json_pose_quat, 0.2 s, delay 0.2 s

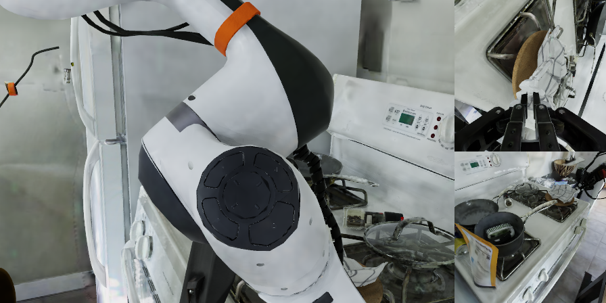R 467 -184 93, 51 59 -63, 42 47 78, 10. Camera 163 -655 417, 37 89 -26, 92 -39 0
{"arm": {"position": [0.467, -0.184, 0.093], "rotation": [0.151, 0.319, 0.843, 0.405], "gripper": 0.010}}

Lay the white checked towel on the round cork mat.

{"arm": {"position": [0.467, -0.183, 0.093], "rotation": [0.150, 0.318, 0.844, 0.405], "gripper": 0.004}}
